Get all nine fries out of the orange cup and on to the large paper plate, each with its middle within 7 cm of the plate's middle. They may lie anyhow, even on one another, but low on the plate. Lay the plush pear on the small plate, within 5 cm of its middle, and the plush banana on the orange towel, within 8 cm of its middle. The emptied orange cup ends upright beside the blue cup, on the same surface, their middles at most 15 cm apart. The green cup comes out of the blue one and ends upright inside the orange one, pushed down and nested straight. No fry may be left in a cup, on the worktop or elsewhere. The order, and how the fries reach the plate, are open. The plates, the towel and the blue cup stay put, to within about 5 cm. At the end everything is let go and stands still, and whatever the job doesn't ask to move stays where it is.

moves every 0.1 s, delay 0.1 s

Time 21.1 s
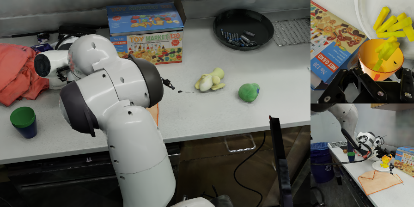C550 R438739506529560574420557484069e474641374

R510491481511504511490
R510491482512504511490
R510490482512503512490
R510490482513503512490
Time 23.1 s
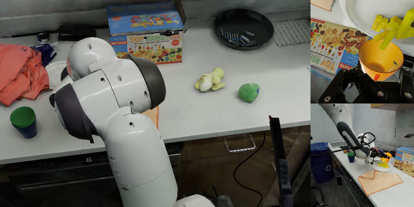C550 R443733498519537591405530508069e475633365

R499502503
R499502503
R499502503
R499502503
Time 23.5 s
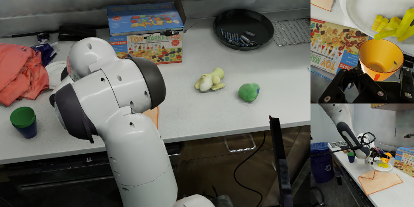C550 R443734498519537591405530508069e475633365

R499502503
R499502503
R499502503
R498502503
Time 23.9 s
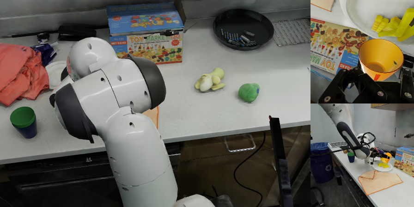C550 R443734498519537591405530508069e475633365

R498501503
R498500502
R499500502
hold
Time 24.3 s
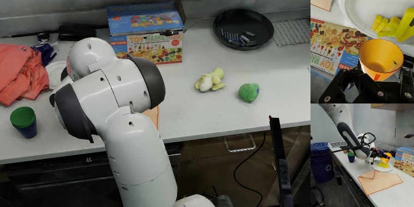C550 R443734499519537591405530508069e474633366

hold
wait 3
R500493502499500500490
R499487506498500500490
R499478510497500500490
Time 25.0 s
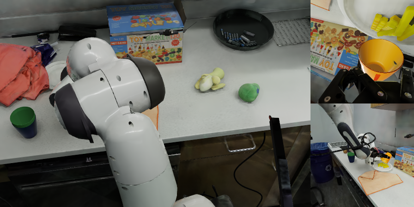C550 R442733499519536591405530508069e474633366

R499472512495500500490
R501477508491492483490
R502484503488485466490
R503493498485478449490
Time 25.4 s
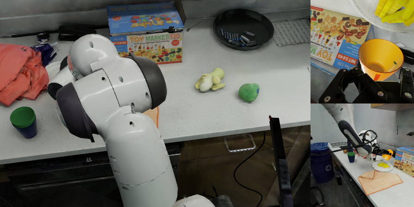C550 R441727504518537591408538503069e475633366

R502498495483474439490
R500499494483471433490
R499499494483470433490
R499499495487478449490
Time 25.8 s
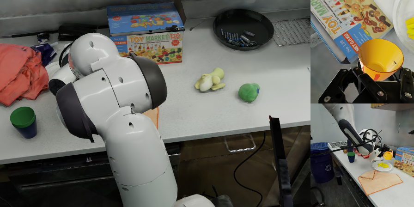C550 R442726504518538591447582476069e475633365

R500499495487479451490
R500499495487478449490
R496502484488480457490
R492504472489484468490
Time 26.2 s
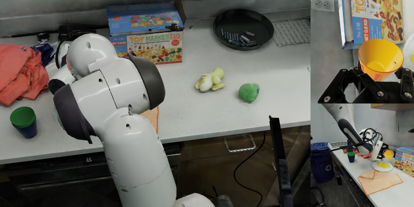C550 R442725504518538591503592461069e474633365

R488506460490487475490
R487505450491488478490
R489503445492488479490
R492500442493488479490
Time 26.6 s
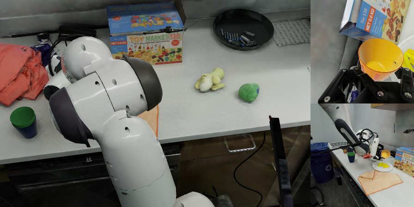C550 R437729496514541590534583456069e473631362

R494499442493488479490
R495498442494488478490
R494498443495488478490
R494499443495487479490
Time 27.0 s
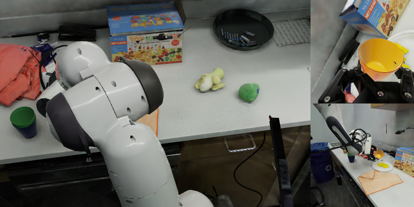C550 R432731483511544589555572457069e474627355

R493499442495487479490
R493499443496487479490
R493498443496487479490
R493498443496487479490
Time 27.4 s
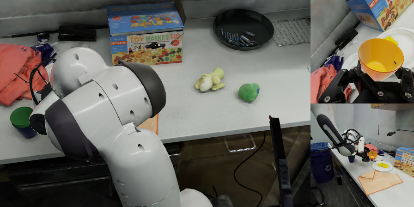C550 R427733469508546588574557464069e475623349

R493498444496487479490
R494499444497487479490
R495499444497487479490
R495500444497488479490
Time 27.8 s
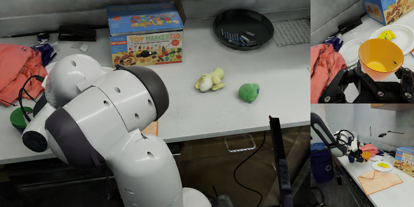C550 R422734455504547588589539475069e477620344

R496500444497488479490
R496499445497488479490
R496500446497488479490
R498499450498489481490
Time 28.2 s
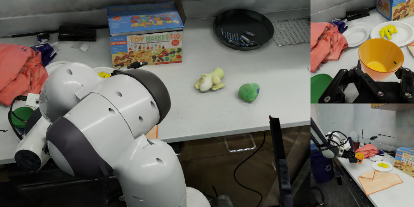C550 R417736442500549587597520489069e478618339

R501498460498492485490
R504503468499494488490
R506506475499496490490
R507509479499497492490
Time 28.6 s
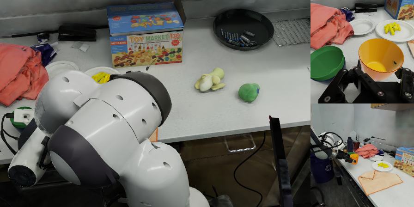C550 R414738432498550587600506499069e479617336

R507507483499499494490
R506507488499500495490
R506508492499501496490
R506510494499501497490
